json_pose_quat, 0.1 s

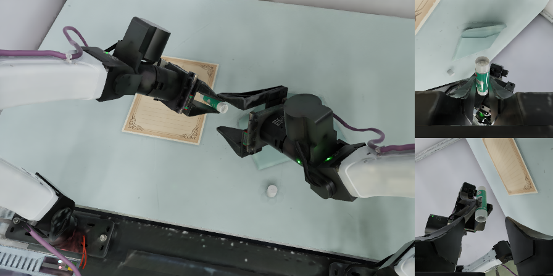R 255 28 130, 62 70 -37, -46 -6 -89, 68. L 279 56 124, 37 -64 -67, 70 -28 66, 19. Camera -126 -5 689, 49 9 -87, 18 -98 0
{"right": {"position": [0.255, 0.028, 0.130], "rotation": [0.550, -0.720, 0.408, -0.117], "gripper": 0.068}, "left": {"position": [0.279, 0.056, 0.124], "rotation": [0.406, 0.801, 0.440, 0.010], "gripper": 0.019}}

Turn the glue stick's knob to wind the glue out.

{"right": {"position": [0.257, 0.030, 0.135], "rotation": [0.556, -0.716, 0.405, -0.115]}, "left": {"gripper": 0.000}}
